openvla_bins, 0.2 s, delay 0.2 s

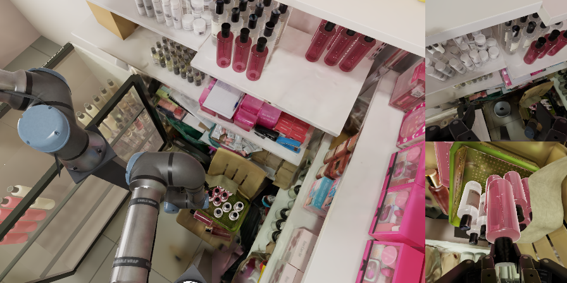R -16 308 1301, 68 37 63, 17 -92 36, 28. L -211 -374 515, 35 5 94, 65 70 -28, 88. Camera 645, 0 -37 -93

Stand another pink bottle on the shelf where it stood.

128 126 122 128 128 128 0 128 128 128 128 128 128 255
